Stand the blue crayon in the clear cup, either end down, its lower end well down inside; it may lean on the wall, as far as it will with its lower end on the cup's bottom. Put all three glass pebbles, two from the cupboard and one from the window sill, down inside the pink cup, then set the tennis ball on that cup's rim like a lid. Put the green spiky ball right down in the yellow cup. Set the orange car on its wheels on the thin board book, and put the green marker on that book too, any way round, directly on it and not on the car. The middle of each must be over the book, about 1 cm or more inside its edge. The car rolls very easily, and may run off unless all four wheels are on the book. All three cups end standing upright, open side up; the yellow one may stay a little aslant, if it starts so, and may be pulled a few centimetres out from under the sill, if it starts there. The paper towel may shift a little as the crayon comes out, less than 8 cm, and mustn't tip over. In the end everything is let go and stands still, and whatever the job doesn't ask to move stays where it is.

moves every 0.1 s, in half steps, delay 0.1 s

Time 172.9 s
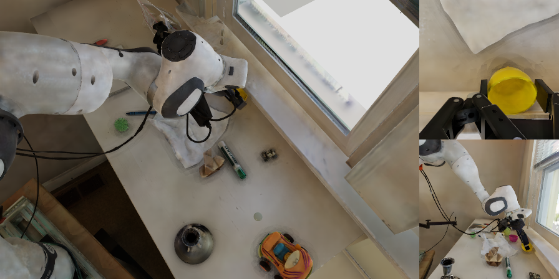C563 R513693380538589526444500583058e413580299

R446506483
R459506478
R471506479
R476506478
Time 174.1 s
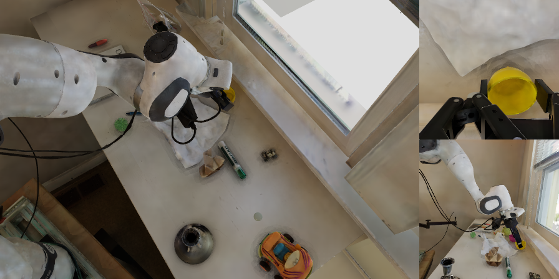C563 R505693379538589525445500584058e409578296

R502504501498500499520
R502504501498500499520
R502504501500500500520
R502504501500500500519
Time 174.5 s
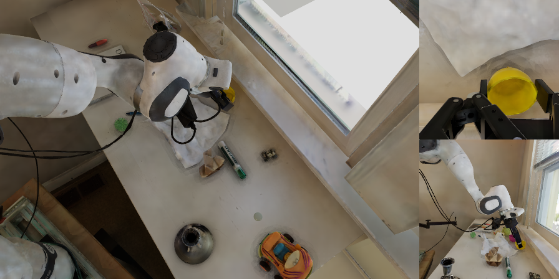C563 R505693378538589524445500584063e409578296

R508478506501500498510
R512452511
R488422504500500500500
R462396495
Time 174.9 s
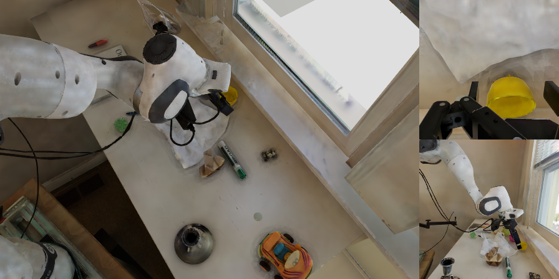C563 R504694378537590524445501584078e408577295

R416398480495500511484
R378410465491500516484
R351434451488500524486
R339450444487500525500
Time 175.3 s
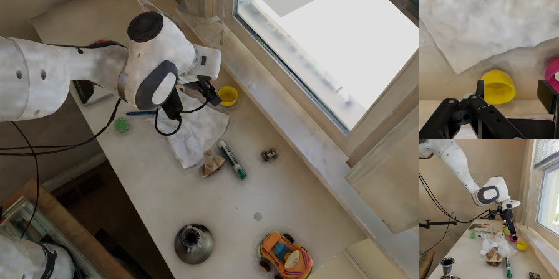C563 R491682375531593519445501584062e400573285

R334460443486498527500
R336464445485498528500
R336464447485500528500
R337464450486500530500
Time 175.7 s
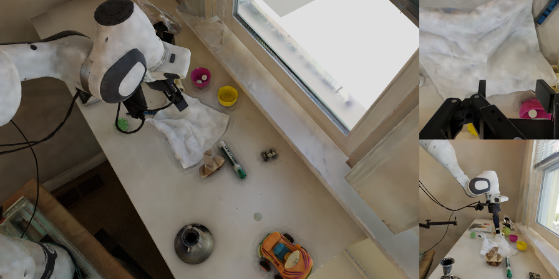C563 R470680368519598510445502583062e393569274

R334468453488500528500
R333472455489500526500
R351498461492500521500
R369522466497502518500
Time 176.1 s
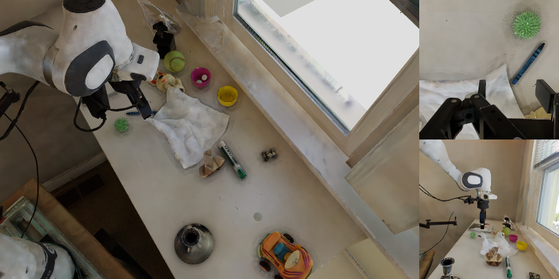C563 R447678361506600500445503583062e387569265

R413538477502502511500
R448544487503502507500
R477524501505502503500
R489508512508502503500
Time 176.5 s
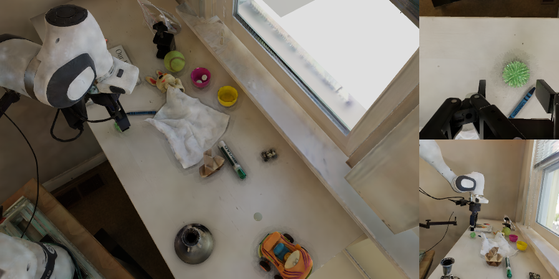C563 R435685355501600496445503583062e385569261

R494494518509502501500
R496490519509502501500
R496490519506500502500
R496488519506500502500
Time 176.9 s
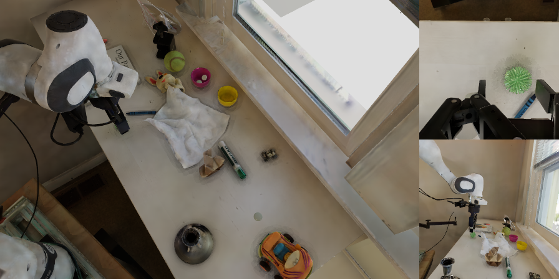C563 R434686355500600497445503583062e385569261

R497490515506500502500
R499490512
R503492507
R505492503
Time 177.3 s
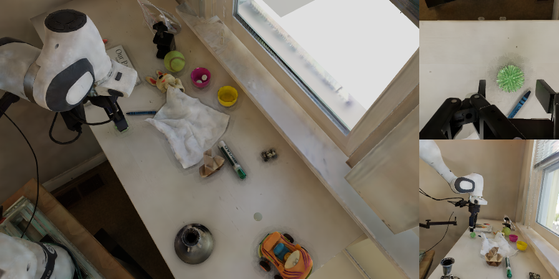C563 R433686357500600499446500584062e385569261

R504494501
R503498500
hold
hold
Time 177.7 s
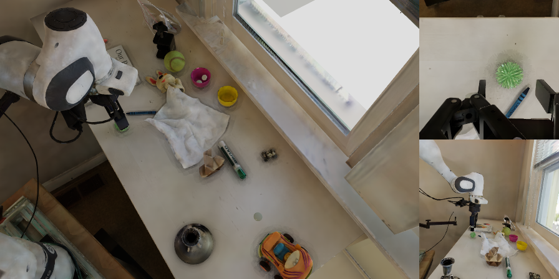C563 R434685357500600500446500584062e384569261

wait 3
R498512499
R497526500
R496548502
R495568504
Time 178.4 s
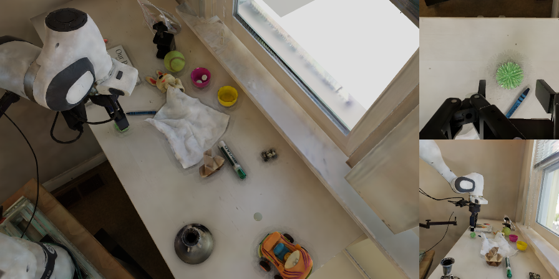C563 R433685357499600500445500584062e385569261

R497570505
R498564506
R499544504
R499526504
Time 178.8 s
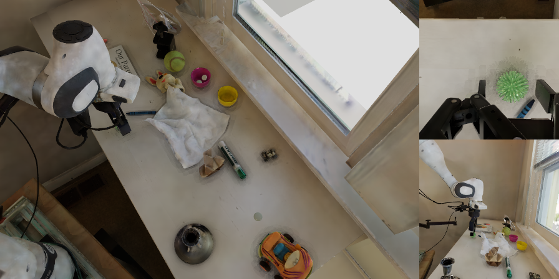C563 R433694357499600499445500584062e386569266

R499516504
R499510504
R500510503501500498460
R499512502501500498460
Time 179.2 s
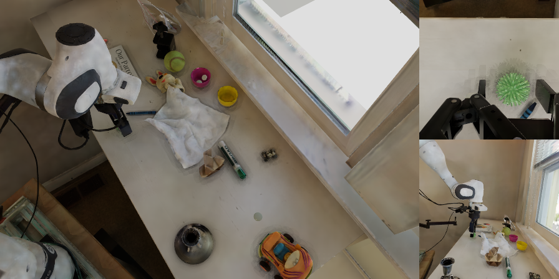C563 R433695358499600499445500584060e387569267

R499512502501500498460
R498510499501500498463
R500506500500500500473
R498506499500500500483
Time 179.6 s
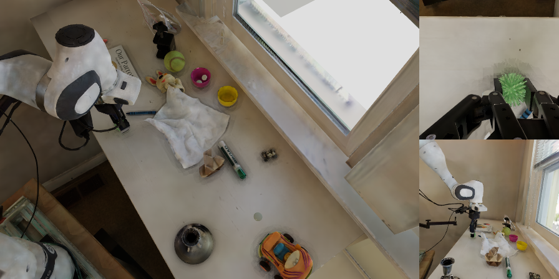C563 R433695358499600500445500583029e387569267

R498488499500500500483
R498470499500500500483
R506426502
R513384502
R553366511
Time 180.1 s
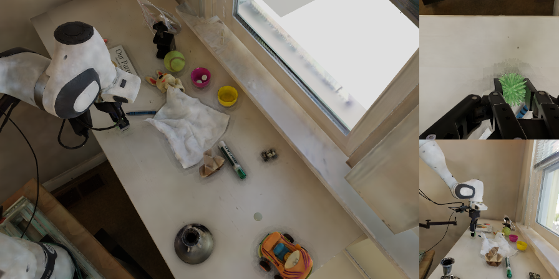C563 R433692359500600500445500583029e387569266

R592364519
R632402528
R658442534
R674474542493500503490
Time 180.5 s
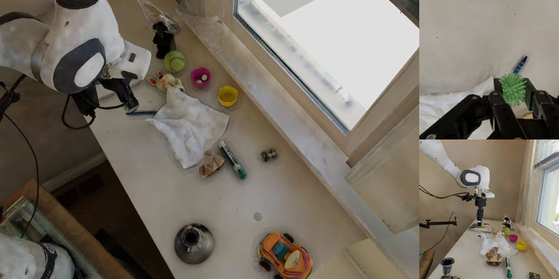C563 R446673362501600503445498583029e386569264

R679494549490500503490
R680500557490500503490
R681498560490500503490
R682498561490500503490
